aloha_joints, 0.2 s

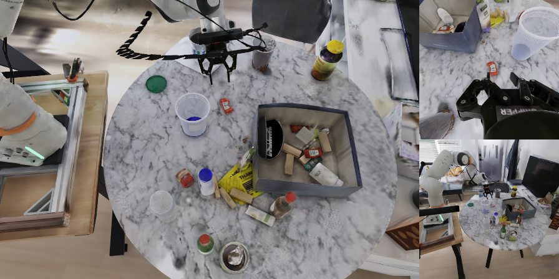R joints 32 47 0 -93 -41 117 -33, 578 206 92, 9 -62 -78, -100 -4 -8, 60. Camera 489 -434 880, 4 45 -89, 100 -7 0
[0.553, 0.812, -0.001, -1.623, -0.711, 2.034, -0.567, 0.69]

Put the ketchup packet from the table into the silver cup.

[0.565, 0.977, -0.032, -1.480, -0.773, 1.986, -0.678, 0.68]
